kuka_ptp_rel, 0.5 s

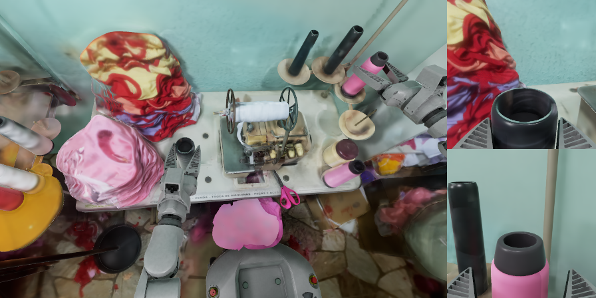R joints -20 -17 2 -66 8 -21 22, 851 -305 275, 94 21 -26, 21 -98 0, 99. L joints 60 27 -1 -97 -24 16 -7, 649 313 130, 93 -15 -34, -15 -99 0, 70. Camera 382 268 771, 37 -11 -92, -9 -99 8

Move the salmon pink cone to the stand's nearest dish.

R: PTP_REL {A1 -0.08, A2 0.14, A3 -0.06, A4 -0.56, A5 -0.14, A6 -0.59, A7 -0.50}
R: GRIP(22.0)
L: PTP_REL {A1 0.05, A2 0.22, A3 0.31, A4 -0.01, A5 -0.13, A6 -0.22, A7 0.45}
L: GRIP(99.8)
